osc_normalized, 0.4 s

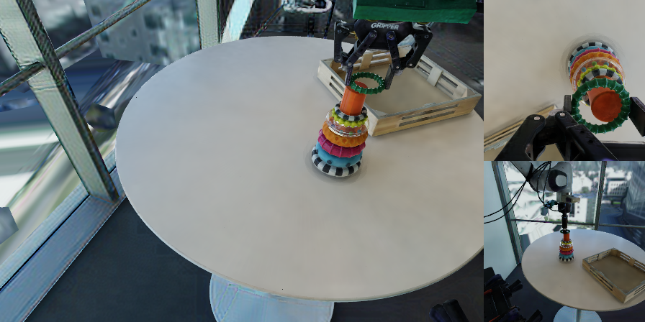R 609 68 212, -2 -3 -100, 64 76 -4, 62. Camera 276 494 524, 61 -33 -72, -47 -88 0

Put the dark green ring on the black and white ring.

[-0.001, 0.003, -0.002, 0.004, -0.008, 0.004, 0.52]
